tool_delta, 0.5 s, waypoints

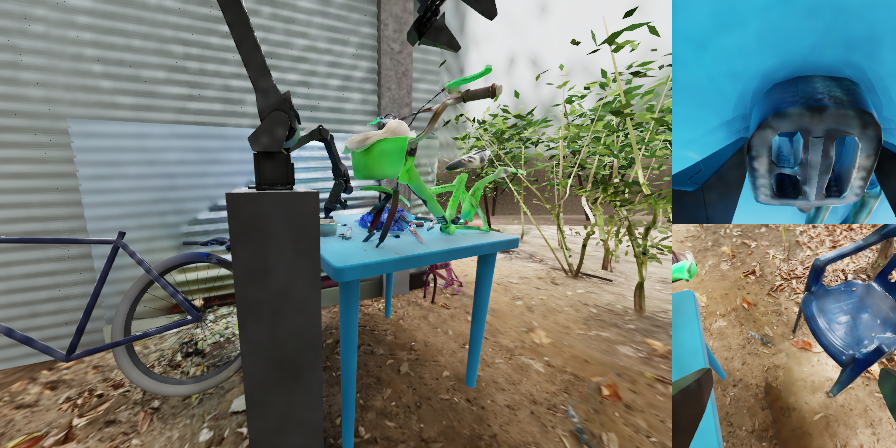R 233 -253 444, 75 65 6, 8 1 -100, 86. L -52 187 1172, -38 93 1, -3 -1 -100, 59. Camera 205, 0 19 98, 100 0 0

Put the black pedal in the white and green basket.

R500500500500500500501 L476517415499500500459
